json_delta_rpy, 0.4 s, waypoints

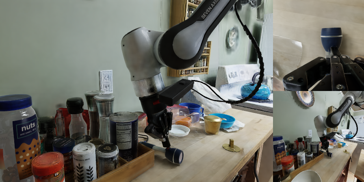R 371 352 57, -21 -23 -95, -18 96 -19, 0. Camera 51 755 324, 74 -65 -20, -66 -75 1

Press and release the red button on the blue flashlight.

{"arm": {"position": {"x": -2.4, "y": -1.3, "z": -10.3}, "rotation": {"roll": 0.1, "pitch": 0.3, "yaw": 0.0}}}
